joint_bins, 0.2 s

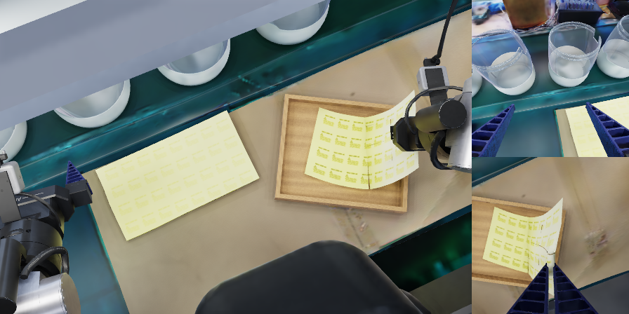R joints -28 -106 52 -132 -62 48 -15, 264 -391 129, 27 -9 -96, -34 -94 -1, 9. L joints -8 9 7 -137 14 83 92, 439 217 213, 80 -12 -59, -15 -99 1, 103. Camera 134 8 1120, 22 -10 -97, -40 -92 0

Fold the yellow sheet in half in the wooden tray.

129 127 129 129 129 125 127 0 128 128 128 128 128 128 128 255
